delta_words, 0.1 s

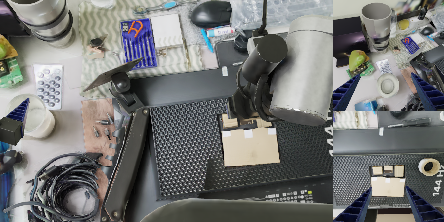R 170 752 185, -2 99 12, 99 0 13, 70. L -286 673 198, 25 61 75, 96 -3 -29, 103. Camera 896, 0 97 24, 100 0 0

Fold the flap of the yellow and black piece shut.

done
